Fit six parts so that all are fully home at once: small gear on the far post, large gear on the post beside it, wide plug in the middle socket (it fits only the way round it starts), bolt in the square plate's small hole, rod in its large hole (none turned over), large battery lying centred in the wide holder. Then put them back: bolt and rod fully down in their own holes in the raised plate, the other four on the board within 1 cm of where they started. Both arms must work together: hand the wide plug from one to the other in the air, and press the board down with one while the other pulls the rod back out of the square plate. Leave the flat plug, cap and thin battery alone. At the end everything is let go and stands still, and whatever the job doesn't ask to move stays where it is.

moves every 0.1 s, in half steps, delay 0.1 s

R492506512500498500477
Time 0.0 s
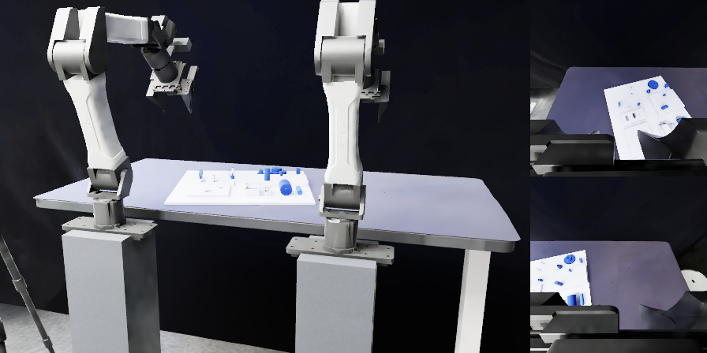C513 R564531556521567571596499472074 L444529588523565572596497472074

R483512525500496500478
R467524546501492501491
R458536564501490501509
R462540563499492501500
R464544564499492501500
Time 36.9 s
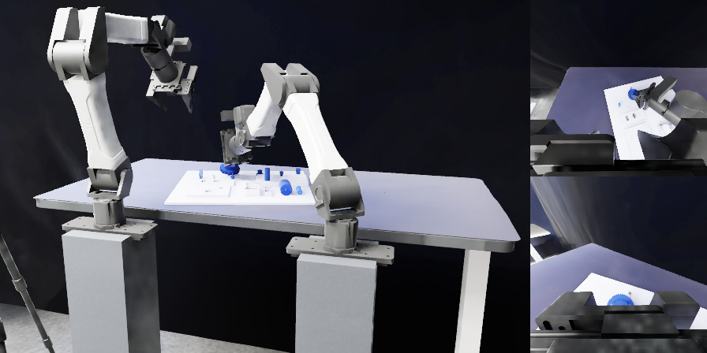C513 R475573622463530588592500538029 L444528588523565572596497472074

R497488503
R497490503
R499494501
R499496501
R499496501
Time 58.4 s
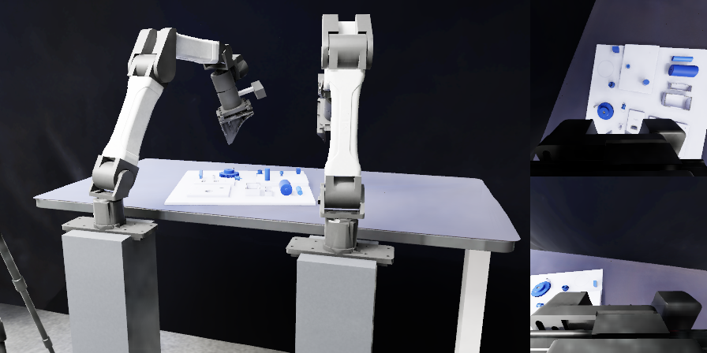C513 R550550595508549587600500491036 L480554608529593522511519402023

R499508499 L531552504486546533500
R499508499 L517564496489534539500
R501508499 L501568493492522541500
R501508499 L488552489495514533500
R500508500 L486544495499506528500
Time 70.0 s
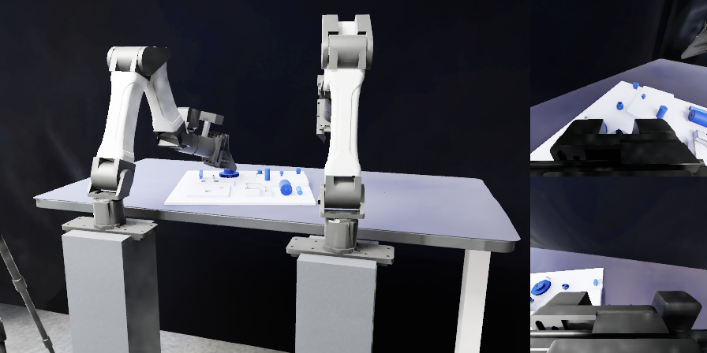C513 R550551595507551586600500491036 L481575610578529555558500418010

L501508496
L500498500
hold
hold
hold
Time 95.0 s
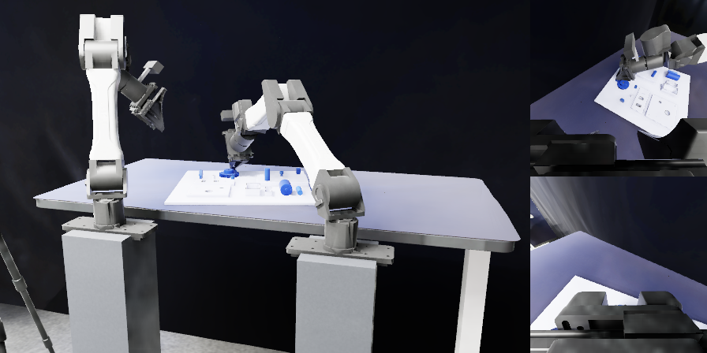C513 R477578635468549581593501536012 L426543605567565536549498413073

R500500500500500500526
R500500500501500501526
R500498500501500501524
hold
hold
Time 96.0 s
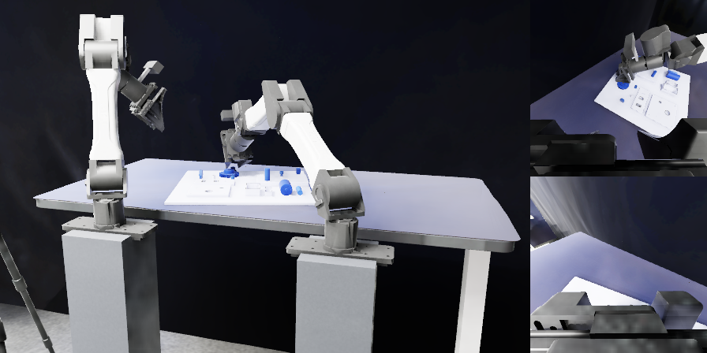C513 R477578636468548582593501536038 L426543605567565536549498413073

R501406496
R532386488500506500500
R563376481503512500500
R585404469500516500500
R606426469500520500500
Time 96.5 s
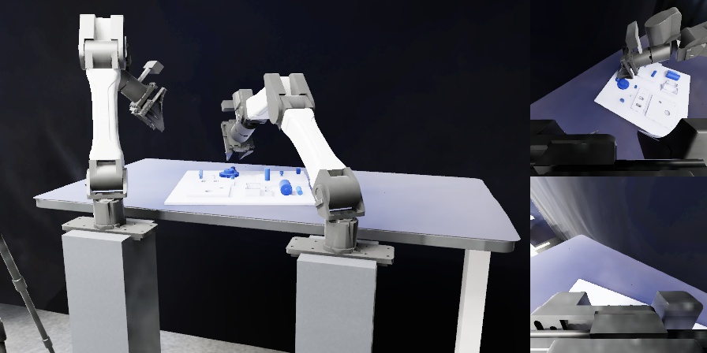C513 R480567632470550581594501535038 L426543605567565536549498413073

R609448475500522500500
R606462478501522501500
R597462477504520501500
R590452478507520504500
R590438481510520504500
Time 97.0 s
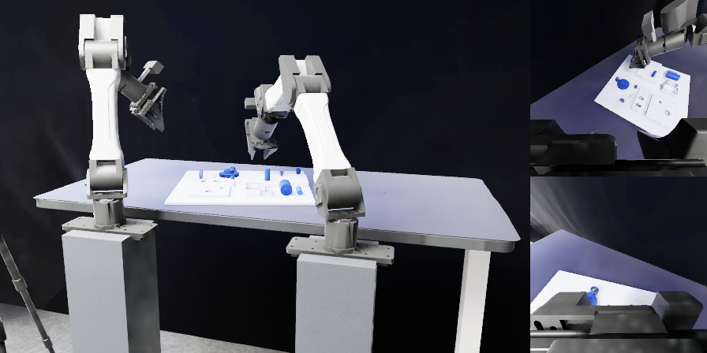C513 R501570626481556581597500523038 L426543605567565536549498413073

R591430485513520504500
R591430485513520504500
R593438484513520504500
R590448481510520504500
R578456482509516502500
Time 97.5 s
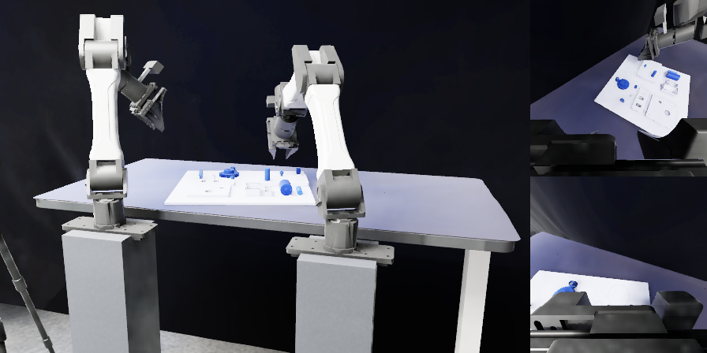C513 R518567621491555583599500511038 L426543605567565536549498413073

R562470488509514502500
R545478492510510501500
R532484494510508501500
R522476496510506501500
R517470502511504502500
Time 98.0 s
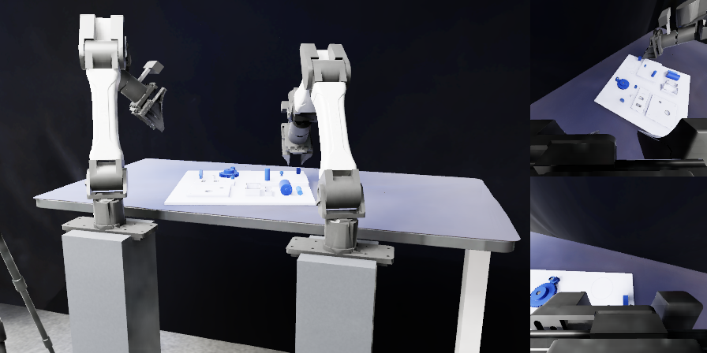C513 R526572618496557582600500505038 L426543605567565536549498413073

R515468508511504502500
R513472506511504502500
R512478505509502502500
R511486502507502501500
R511488502507502501500
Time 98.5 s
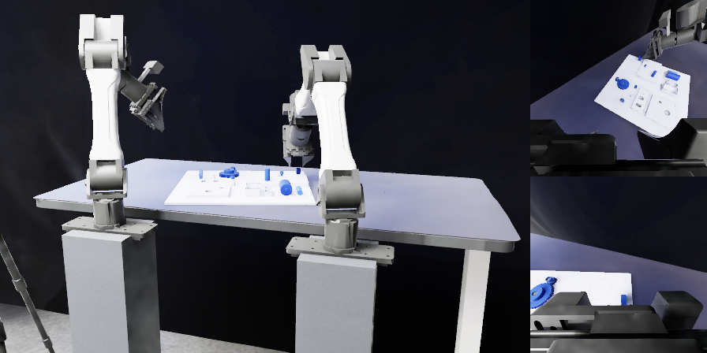C513 R527572619496554584600500505038 L426543605567565536549498413073

R511494502506502503500
R510494501
R510492501
R510492501
R508492500
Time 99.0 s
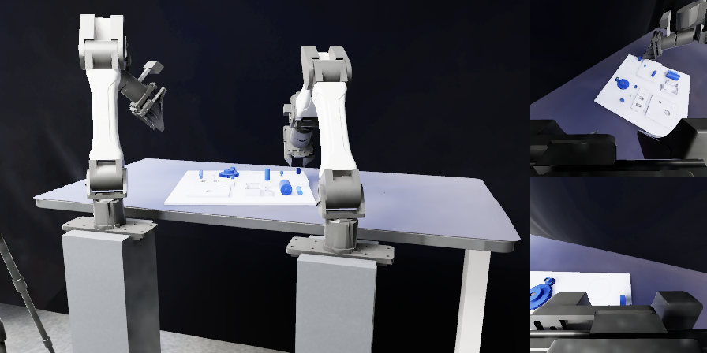C513 R528572619496552585600500504038 L426543605567565536549498413073

R508494500
R508494500
R507494498
R504494498
R500492500
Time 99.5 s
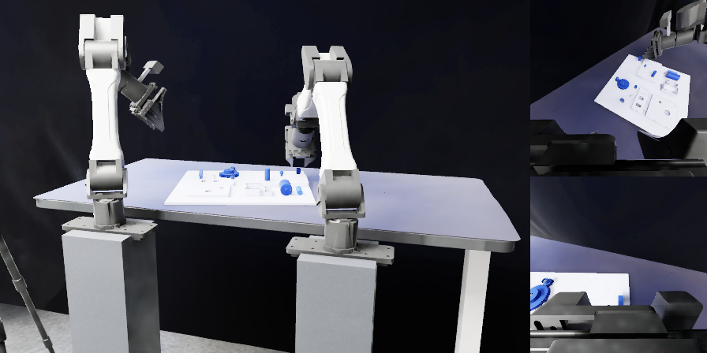C513 R529573619497553585600500503038 L426543605567565536549498413073

R497490500
R496488502
R497490500
R499490501
R499490501
R499490501
R499490501
R499490501
R499490501
R499492501
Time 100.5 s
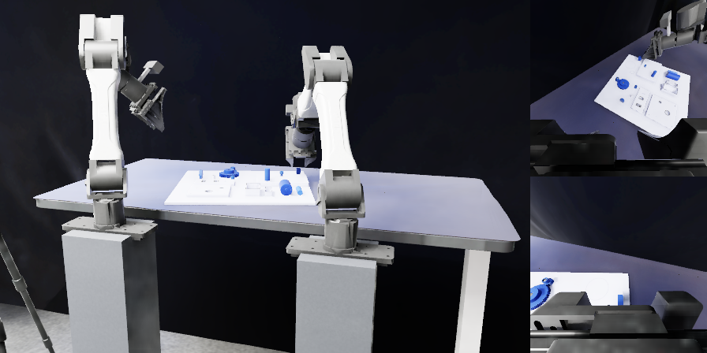C513 R529572619496552585600501504038 L426543605567565536549498413073

hold
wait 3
R500506508
R499512516
R501516523501498499500
R501524525
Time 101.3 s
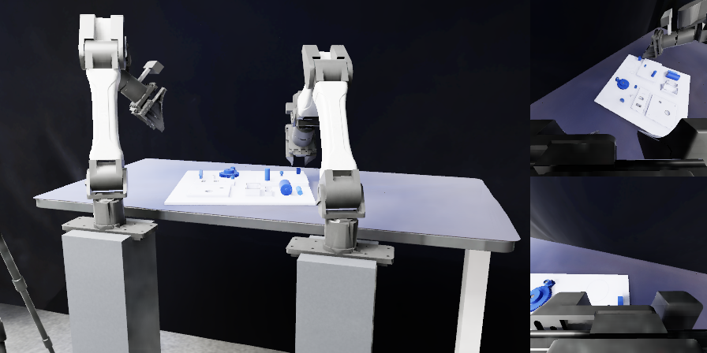C513 R529570620496550586600501504038 L426543605567565536549498413073

R501538523
R502554518493498499500
R504560514491498498500
R505556510491498498500
R506552508494498497500
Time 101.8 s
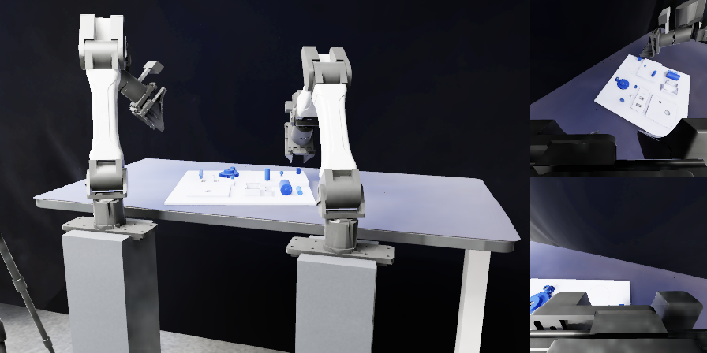C513 R528571623495550587600502504038 L426543605567565536549498413073

R506550508494498497500
R506548508
R507546507
R507542507
R507538507
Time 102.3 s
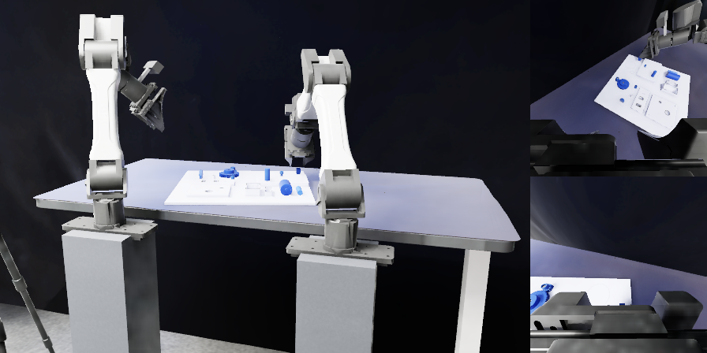C513 R528573623495550586600502505038 L426543605567565536549498413073

R507538507
R507538507
R507534504
R507522501
R503506503
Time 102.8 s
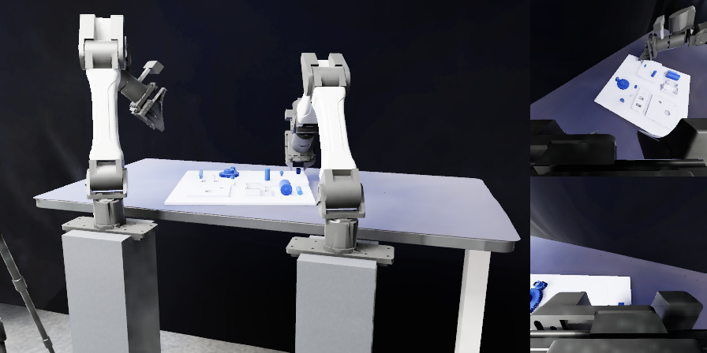C513 R529578624495552585600501505038 L426543605567565536549498413073

R500494503
R497494503
R499496501
hold
hold
R497498500500500500472
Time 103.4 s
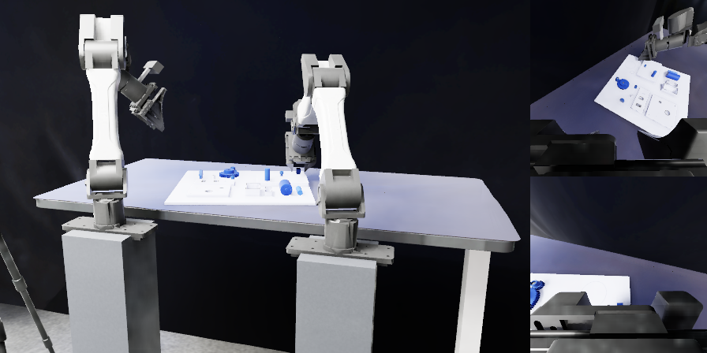C513 R529578624495552585600501505031 L426543605567565536549498413073

R499498499500500500472
R499498499500500500485
hold
hold
hold
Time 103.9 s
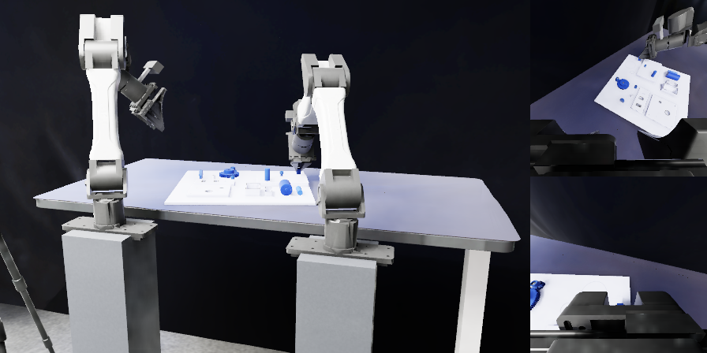C513 R529577624495552585600501505010 L426543605567565536549498413073

hold
R499500499500500500490
R499500499500500500490
R499500499500500500491
R499500499500500500491
R500500500500500500491
R499486499
R499472499
R499436499
R499402499
R474394487500500497491
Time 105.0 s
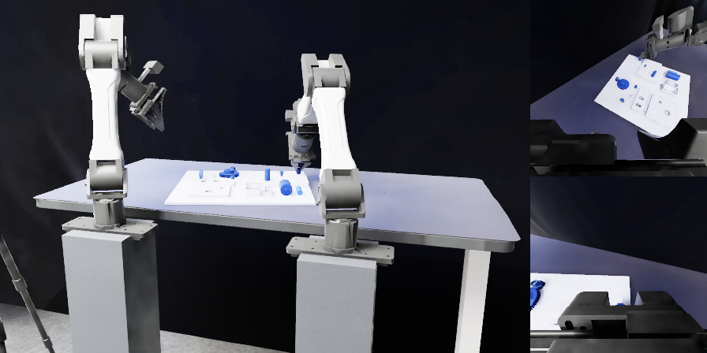C513 R529576624495554584600501505009 L426543605567565536549498413073

R449400476501502496491
R436424466498502496491
R420462457493502493491
R421486453488504495491
R428494451490508493491
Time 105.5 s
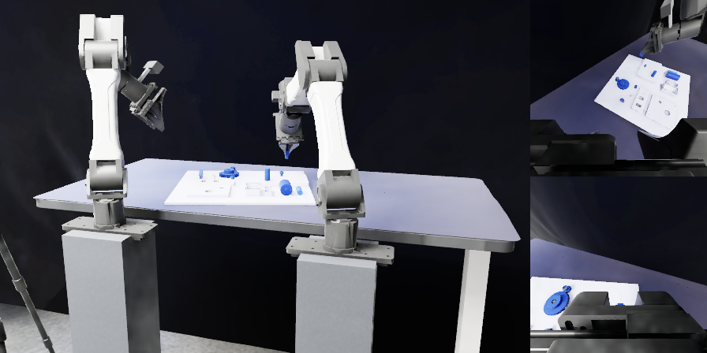C513 R516563621495553585600497508009 L426543605567565536549498413073

R434488451491510495491
R434482451494512495491
R434480451494512495491
R432480453495512493491
R432480453495512493491
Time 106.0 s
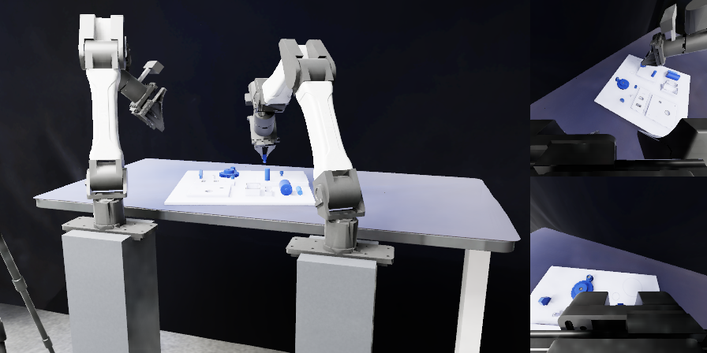C513 R499565612498557582599492508009 L426543605567565536549498413073

R433476458495512493491
R433476461497512494491
R434484459495512493491
R436500458491512492491
R437518454488512489491
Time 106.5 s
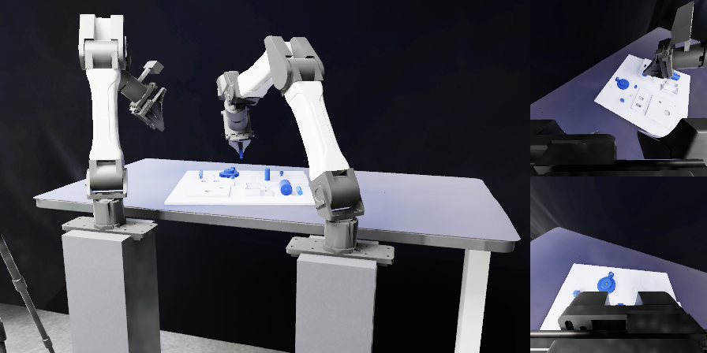C513 R481558605500556583599490507009 L426543605567565536549498413073

R438534455487512488491
R452542457484512488491
R468556463485512489491
R484558472490512491491
R493558478491510492491
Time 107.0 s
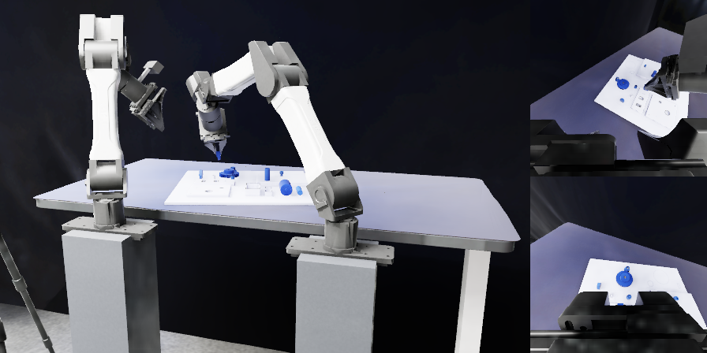C513 R468561599504559580599486506009 L426543605567565536549498413073

R502546486493508493491
R507546490494508495491
R507544490496506496491
R505548491496506496491
R504552490494504495491
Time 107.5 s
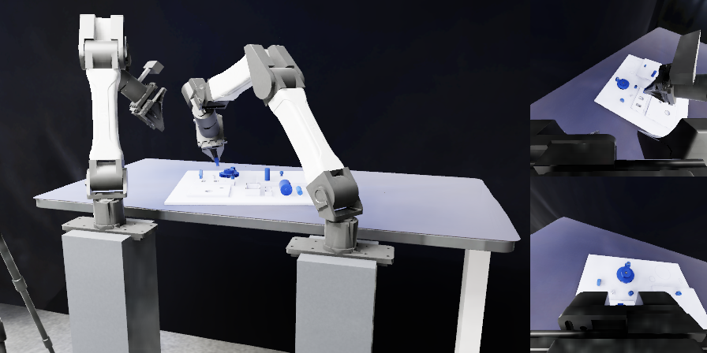C513 R468565598506560580599485503009 L426543605567565536549498413073

R502550491496504496491
R502550491496504496491
R501550490
R500546492
R500540492
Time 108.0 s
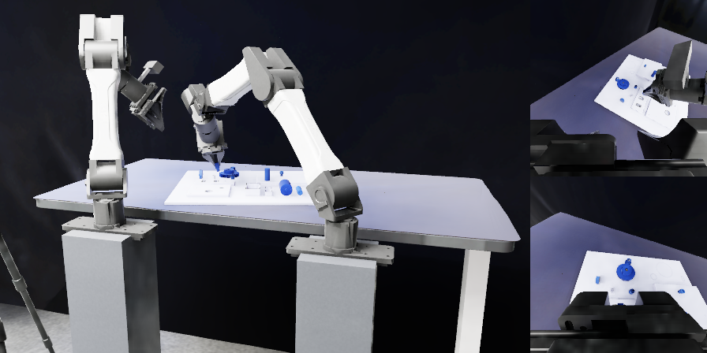C513 R468569598507561579599485503009 L426543605567565536549498413073

R501534493
R502530491
R504530493
R504530493
R502528491
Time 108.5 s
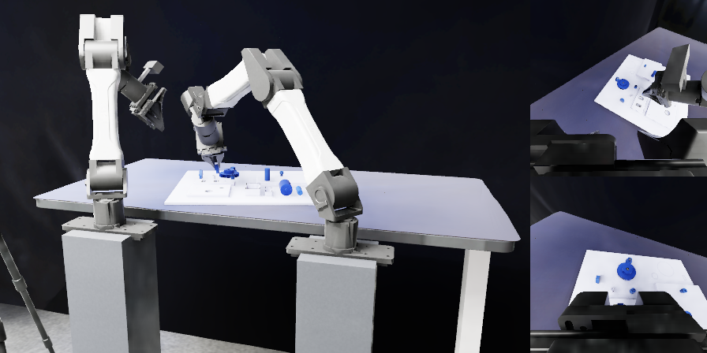C513 R468571598508561579599485502009 L426543605567565536549498413073

R503522494
R501510496
hold
R501494501
R501494501
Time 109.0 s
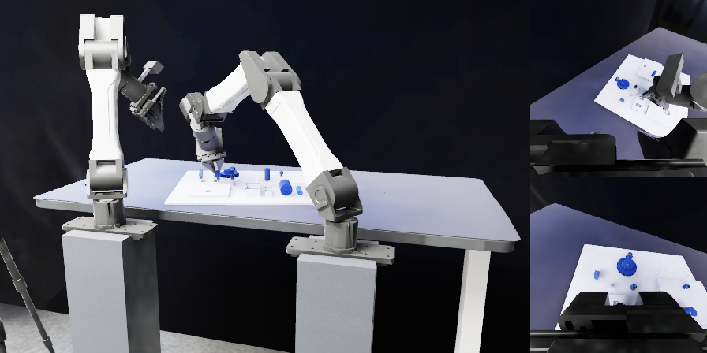C513 R468574597509562578599483502009 L426543605567565536549498413073

R499494501
R500496500
R499494501
R500494500
R500496500
R500496500
R500496500
R500496500
R500496500
R500496500
R500496500
R499496501
R499496501
R499496501
R501500501
R501504501
R501508501
R501510501
R500512503
R502514504
R501516501
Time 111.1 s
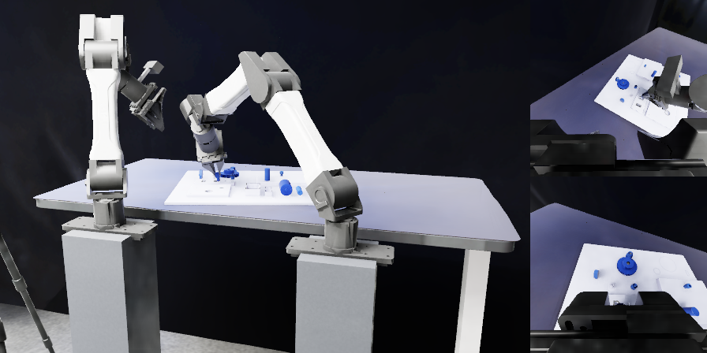C513 R468575597509561578599484501009 L426543605567565536549498413073

R501520501
R501518501
R503518500
R501518501
R499518501
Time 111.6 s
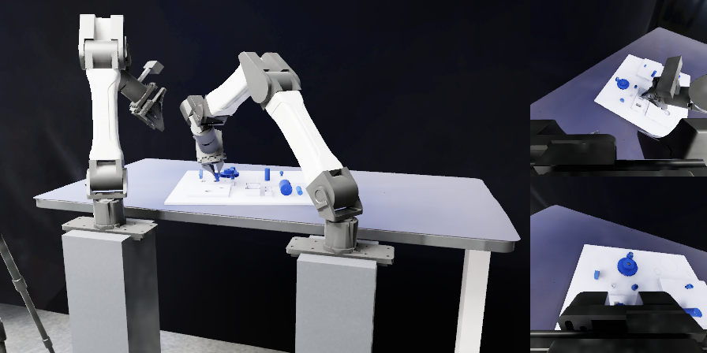C513 R468575598509561579599484501009 L426543605567565536549498413073

R497518503
R494516503
R493516505
R492516506
R489516506
R490518505
R492518503
R494520503496500496491
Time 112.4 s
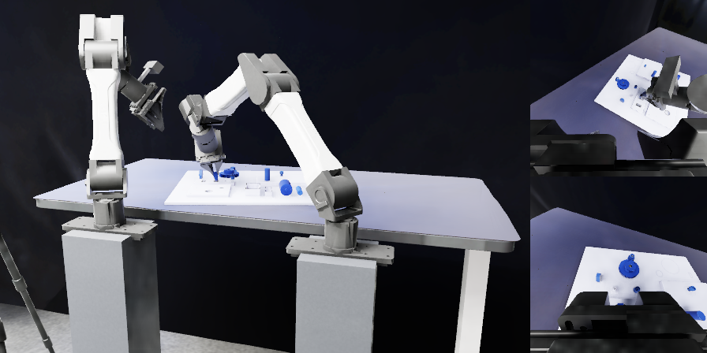C513 R466575599508560580599485501009 L426543605567565536549498413073

R499520504496500496491
R502520504496500496491
R503520506496500496491
R503520506496500496491
R503520506496500496491
R502518504496500496491
R502518504496500496491
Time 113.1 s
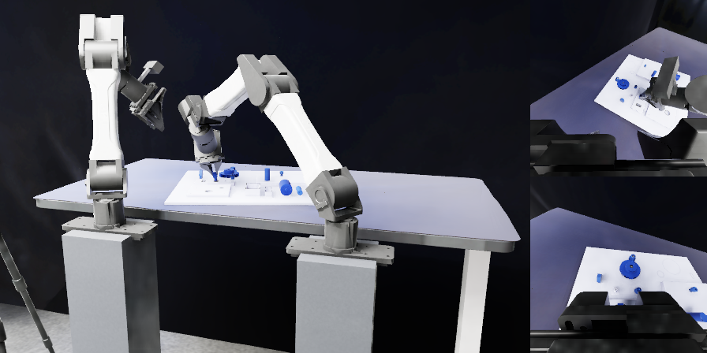C513 R466575599508560579599485501009 L426543605567565536549498413073

R500518503
R500518503
R499518501
R499516501
R499516501
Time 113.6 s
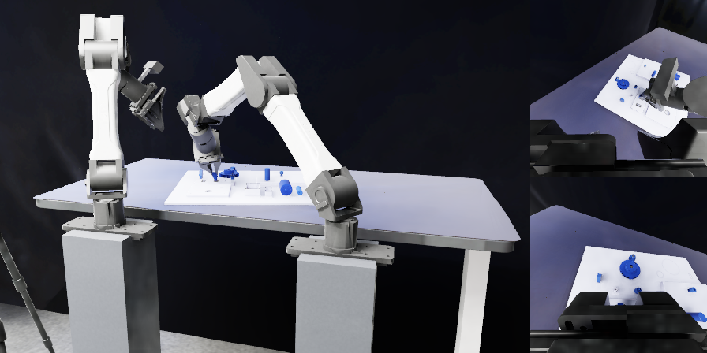C513 R466575599510560579599483501009 L426543605567565536549498413073

R499516501499500504491
R500516500
R500518500502500507491
R500518497503498508491
R501518496505498512491
R503518497504498514491
R504518496504498514491
R504518496501498514491
R504518496501498514491
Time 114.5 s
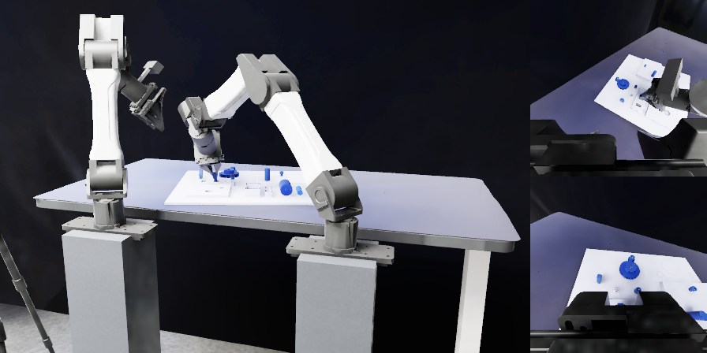C513 R466575599508556582599486500009 L426543605567565536549498413073

R505518494501498514491
R505520494501498517491
R507520493501498517491
R507520493501498520491
R505520491501496520491
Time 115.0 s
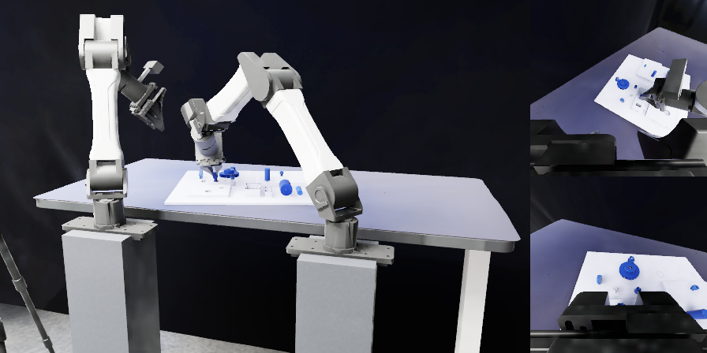C513 R466575599506552585600491499009 L426543605567565536549498413073

R504520490500496518491
R502520491498496517491
R502518491496496513491
R502520491495496512491
R502520491493496510491
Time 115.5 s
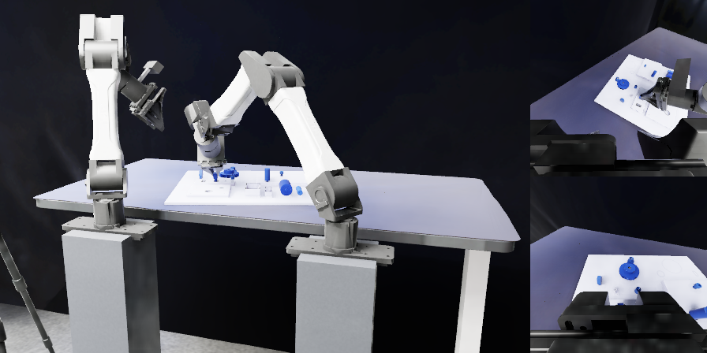C513 R467576599503549587600496499009 L426543605567565536549498413073

R502520491492496512491
R502520491491496510491
R502520491492496509491
R502520491492496509491
R502520491492496509491
R504514493492496509491
R504508493492496509491
R507504493492496509491
R507500493492496509491
R507502493492496509491
R507502493492496509491
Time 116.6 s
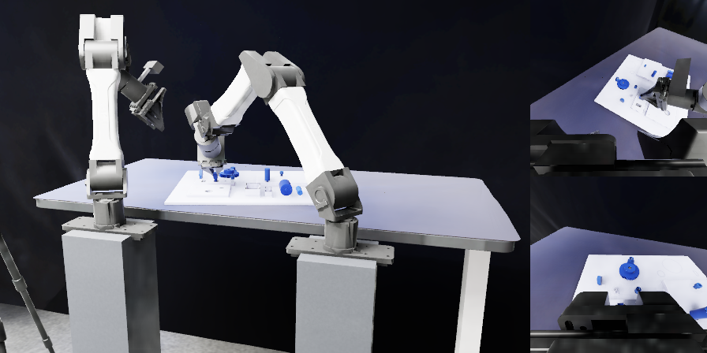C513 R467576599503549587600496499009 L426543605567565536549498413073

R507504493492496509491
R505508491492496509491
R504512493493498507491
R504514493493498507491
R504516493493498507491
R504520493493496507491
R504520493493498507491
R504520493493496507491
R504520493493496507491
R504520493493496507491
R504520493493498507491
R504520493493498507491
R504520493493496507491
R504520493493496507491
R504514493493498507491
R505510491493498507491
R507506493493498507491
R508502491493498507491
R508504491493498507491
R508504491493498507491
R508504491493498507491
R508504491493498507491
R508504491493498507491
R508504491493498507491
R508504491493498507491
R508504491493498507491
R508504491493498507491
R508504491493498507491
R508504491493498507491
R508504491493498507491
R509504490493498507491
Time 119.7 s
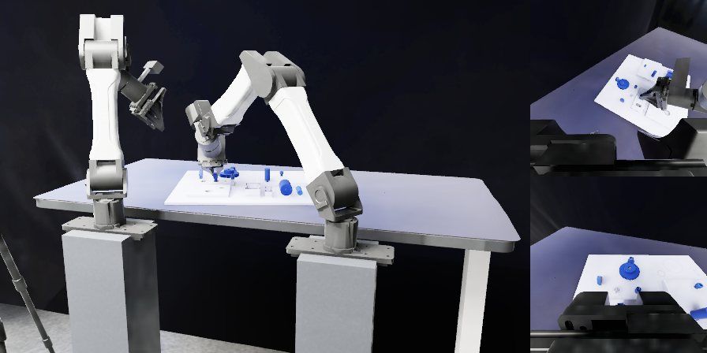C513 R467576599502550587600497499009 L426543605567565536549498413073

R508504488493496507491
R509504487493496507491
R511504485493498507491
R512506484495498506491
R512506484493498505491
R513506482493498505491
R512500484493498505491
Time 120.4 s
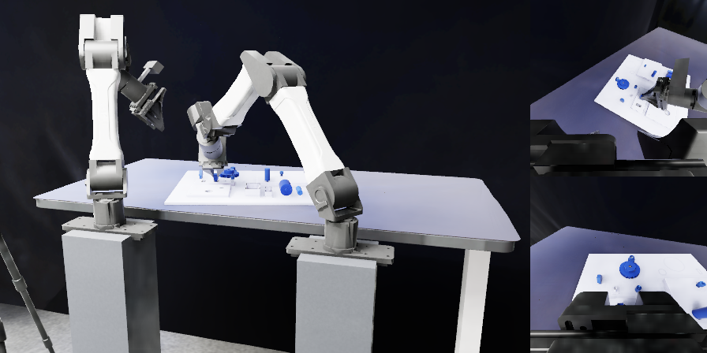C513 R467577598500550586600499500009 L426543605567565536549498413073

R510498482494498503491
R510496480
R510494480
R512494478
R513494477
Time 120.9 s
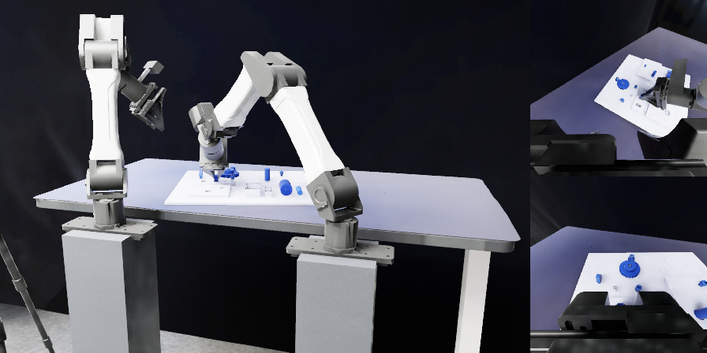C513 R467577598500550587600500500009 L426543605567565536549498413073

R513494474494498500491
R514494475494498500491
R514492475493498499491
R514492475493498499491
R514492475491498498491
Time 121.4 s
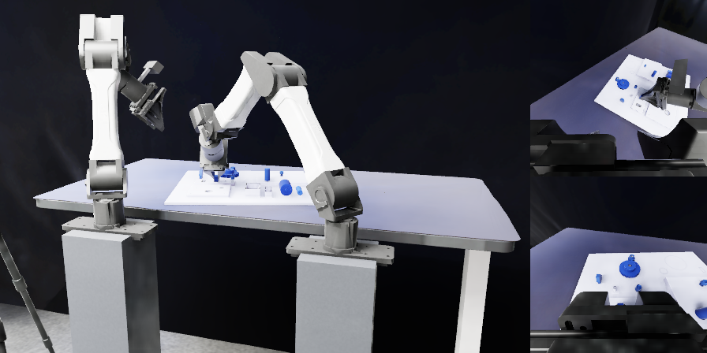C513 R467578598499549587600501500009 L426543605567565536549498413073

R514492475491498498491
R500500500500500500491
R500500500
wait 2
R503498500500500500529
R503498500500500500529
